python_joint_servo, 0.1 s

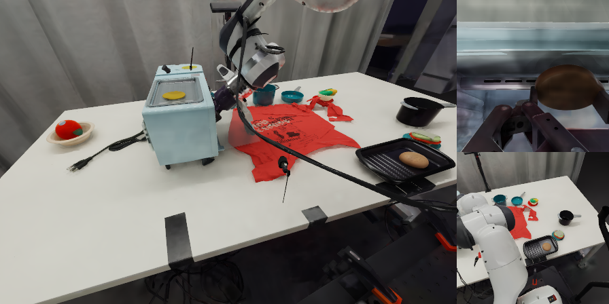R joints -1 50 14 -86 66 137 -120, 733 259 80, 20 77 -60, -97 24 0, 63. Camera 159 382 404, 72 -30 -62, -41 -91 -3
arm.servo_j([-0.020, 0.880, 0.237, -1.502, 1.149, 2.384, -2.101])
arm.gripper.move(0.063)

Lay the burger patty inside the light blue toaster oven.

arm.servo_j([-0.020, 0.880, 0.237, -1.502, 1.149, 2.385, -2.099])
arm.gripper.move(0.053)
